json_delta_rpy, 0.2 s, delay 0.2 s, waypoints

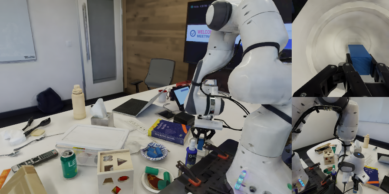R 326 -278 60, 1 0 -100, 81 59 0, 30. Camera -98 571 648, 68 -65 -34, -68 -73 3

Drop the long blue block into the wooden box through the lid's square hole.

{"arm": {"position": {"x": 7.5, "y": 32.0, "z": 100.2}, "rotation": {"roll": 0.2, "pitch": 0.2, "yaw": -1.1}, "grip": 0.00}}
